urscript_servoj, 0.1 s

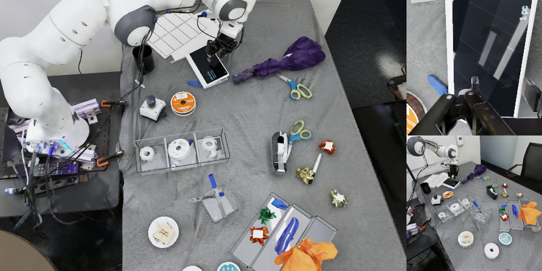R joints 23 58 9 -68 -6 104 98, 566 325 47, -34 -15 -93, 86 35 -37, 56. Camera 453 -558 1071, 3 45 -89, 100 -7 0
servoj([0.4021, 1.0200, 0.1602, -1.1810, -0.1066, 1.8127, 1.7112])
rq_move(92)

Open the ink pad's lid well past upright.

servoj([0.4005, 1.0304, 0.1621, -1.1695, -0.0979, 1.8223, 1.7161])
rq_move(93)
